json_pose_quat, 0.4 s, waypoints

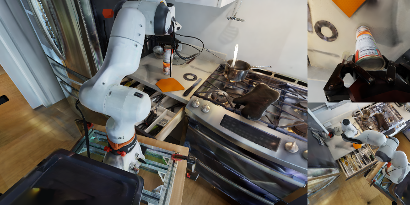R 808 1 193, 32 1 -95, 0 100 1, 75. Camera -344 -251 706, 71 23 -67, 31 -95 0
{"arm": {"position": [0.808, 0.001, 0.193], "rotation": [0.163, 0.002, 0.987, 0.003], "gripper": 0.075}}

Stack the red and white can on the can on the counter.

{"arm": {"position": [0.808, 0.002, 0.187], "rotation": [0.173, 0.001, 0.985, 0.003], "gripper": 0.035}}
